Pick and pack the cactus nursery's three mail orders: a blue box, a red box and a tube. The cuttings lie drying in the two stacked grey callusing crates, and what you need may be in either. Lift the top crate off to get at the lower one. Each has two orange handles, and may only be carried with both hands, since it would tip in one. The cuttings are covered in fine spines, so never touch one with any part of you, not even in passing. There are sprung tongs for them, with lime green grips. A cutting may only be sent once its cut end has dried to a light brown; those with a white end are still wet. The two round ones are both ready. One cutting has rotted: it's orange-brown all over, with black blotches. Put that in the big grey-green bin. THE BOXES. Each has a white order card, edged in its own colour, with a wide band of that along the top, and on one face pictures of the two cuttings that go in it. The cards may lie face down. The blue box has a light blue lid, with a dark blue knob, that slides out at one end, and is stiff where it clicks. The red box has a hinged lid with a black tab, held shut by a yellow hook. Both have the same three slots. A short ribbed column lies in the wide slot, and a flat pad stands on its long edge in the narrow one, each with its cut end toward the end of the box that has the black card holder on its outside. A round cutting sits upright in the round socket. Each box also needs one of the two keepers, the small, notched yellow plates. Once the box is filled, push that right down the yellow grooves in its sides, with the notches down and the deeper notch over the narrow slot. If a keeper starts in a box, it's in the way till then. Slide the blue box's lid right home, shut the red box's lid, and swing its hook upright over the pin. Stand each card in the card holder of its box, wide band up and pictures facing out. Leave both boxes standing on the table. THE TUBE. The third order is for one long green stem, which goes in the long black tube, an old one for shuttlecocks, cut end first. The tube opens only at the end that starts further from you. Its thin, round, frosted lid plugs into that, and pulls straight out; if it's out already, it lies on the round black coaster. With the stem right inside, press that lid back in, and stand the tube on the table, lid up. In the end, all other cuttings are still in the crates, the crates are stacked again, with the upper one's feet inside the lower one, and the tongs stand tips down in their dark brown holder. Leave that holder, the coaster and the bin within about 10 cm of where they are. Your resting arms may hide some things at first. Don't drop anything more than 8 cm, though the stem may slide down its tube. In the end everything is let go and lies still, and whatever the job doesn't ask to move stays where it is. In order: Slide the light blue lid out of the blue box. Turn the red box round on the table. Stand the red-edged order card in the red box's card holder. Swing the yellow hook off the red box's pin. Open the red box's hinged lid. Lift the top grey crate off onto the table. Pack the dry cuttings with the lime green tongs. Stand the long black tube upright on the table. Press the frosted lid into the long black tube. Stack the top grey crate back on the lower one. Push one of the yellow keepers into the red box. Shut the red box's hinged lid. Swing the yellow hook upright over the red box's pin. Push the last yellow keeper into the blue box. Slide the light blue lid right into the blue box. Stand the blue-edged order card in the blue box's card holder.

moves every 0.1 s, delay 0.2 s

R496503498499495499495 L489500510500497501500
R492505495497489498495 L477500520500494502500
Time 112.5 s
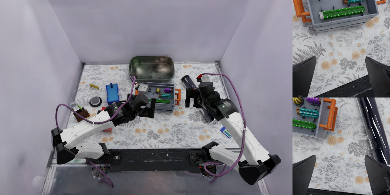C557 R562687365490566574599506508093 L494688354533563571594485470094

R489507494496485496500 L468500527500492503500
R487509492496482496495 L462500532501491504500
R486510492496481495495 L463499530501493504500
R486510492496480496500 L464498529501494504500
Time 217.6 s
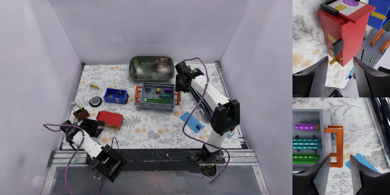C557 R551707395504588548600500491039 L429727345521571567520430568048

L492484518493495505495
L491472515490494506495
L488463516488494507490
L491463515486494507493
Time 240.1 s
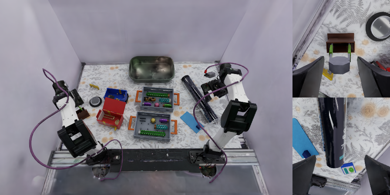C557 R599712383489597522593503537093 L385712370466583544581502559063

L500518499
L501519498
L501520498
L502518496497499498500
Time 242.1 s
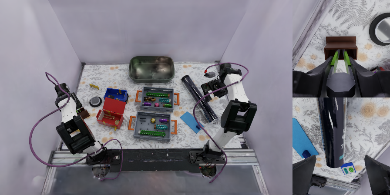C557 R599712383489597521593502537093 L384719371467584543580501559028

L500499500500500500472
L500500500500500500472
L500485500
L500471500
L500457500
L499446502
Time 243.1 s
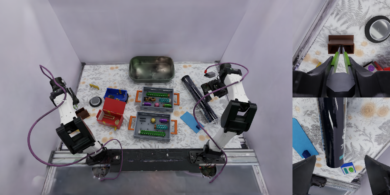C557 R599712383489597521593502537093 L383703372466584543580501559028

L503494495498499498490
L503497496
L501495499
L500494500
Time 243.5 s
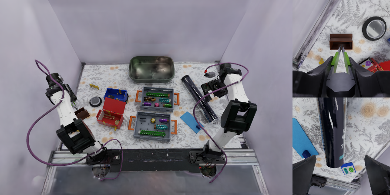C557 R599712383489597521593502537093 L384699371467584543580501559028

L499494501
L499494502
L499496502
hold
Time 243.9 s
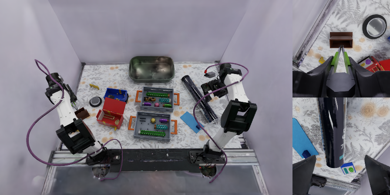C557 R599712383489597521593502537093 L384698371467584543580501559028

hold
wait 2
L510486503499505500490
L520474505499511500490
L532469507498518501490
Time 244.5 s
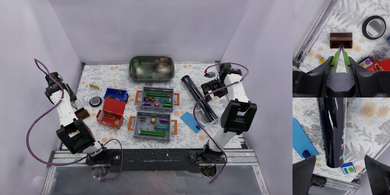C557 R599712383489597521593502537093 L384697371467584543580501560028

L542475506497524501490
L536490500495520500490
L538494499495522500490
L539492500496523500490
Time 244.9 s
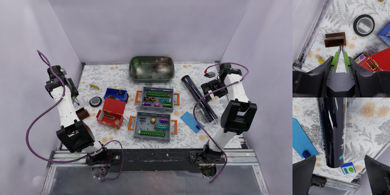C557 R599712383489597521593502537093 L393688375473584547589503546028

L546490504497528501490
L551490506498531501490
L551495505498531501490
L550497504498531501490
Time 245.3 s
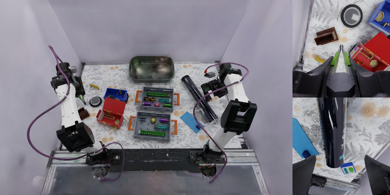C557 R599712383489597521593502537093 L405686377483585549597504525028

L549498505499530502490
L549497506500531502490
L549498507500531502490
L548498507500531501490
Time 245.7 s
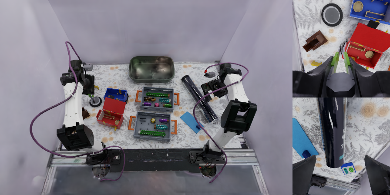C557 R599712383489597521593502537093 L420686380496586550600506498028

L548499508499530501490
L548501507499530501490
L549502507499531501490
L549502506500531501490
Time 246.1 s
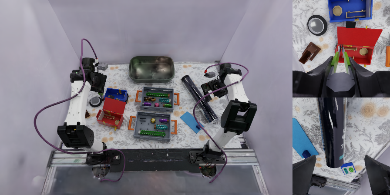C557 R599712383489597521593502537093 L434685383509586550595508470028

L549501506500531500490
L549501507501531500490
L549500507501531500490
L549501506501531500490
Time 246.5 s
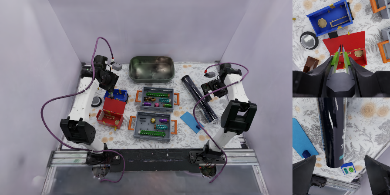C557 R599712383489597521593502537093 L449685386521587545583509445028

L550500506501532500490
L550501505501532500490
L550501504501532499514
L550501503501532499511
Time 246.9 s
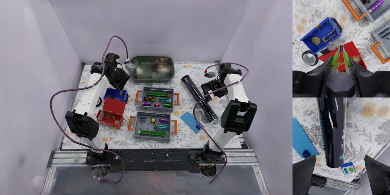C557 R599712383489597521593502537093 L464685390532586539565510425028

L550502503501532499511
L550503503501532499500
L550509501501532498500
L548514500500532498500
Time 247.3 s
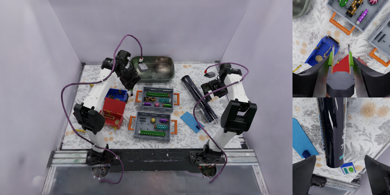C557 R599712383489597521593502537093 L478685393541586531543512410041

L535513497499525498500
L535515498500524498500
L536517499501525497500
L533515498501522497500
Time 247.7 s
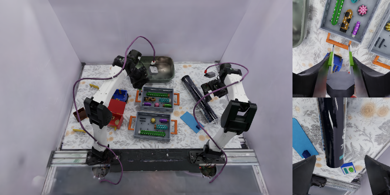C557 R599712383489597521593502537093 L490690395547586521521512403041

L534519498501522496500
L530520499501519496500
L528518501502518495500
L525517501502516496500
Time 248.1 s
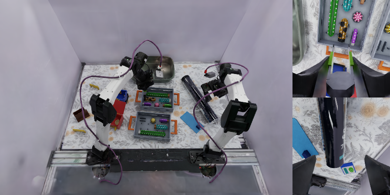C557 R599712383489597521593502537093 L498696395550586513504513401041

L519517499501512496500
L514516498500509496500
L510515496500507496500
L507516495499506497500
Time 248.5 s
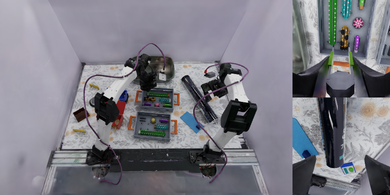C557 R599712383489597521593502537093 L503700397552585510495515401041

L506514494499505497500
L506510494500505497500
L506509494500505496500
L506506493500505496500
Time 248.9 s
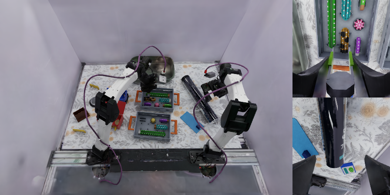C557 R599712383489597521593502537093 L503705397552585509494514401041

L506502493500505496500
L505497492500505496500
L505496492500505496500
L505496491500505497500
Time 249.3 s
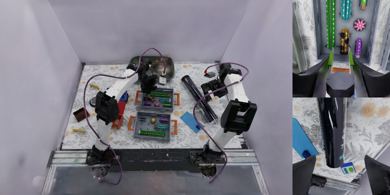C557 R599712383489597521593502537093 L504707398552585509494514401041

L504496491500504497500
L504496492500504497500
L503495493500503497500
L502492496501502498500
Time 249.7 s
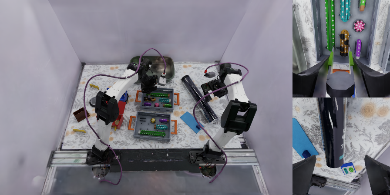C557 R599712383489597521593502537093 L504709397553585507492513401041

L501492498
L500496500
hold
L499502501
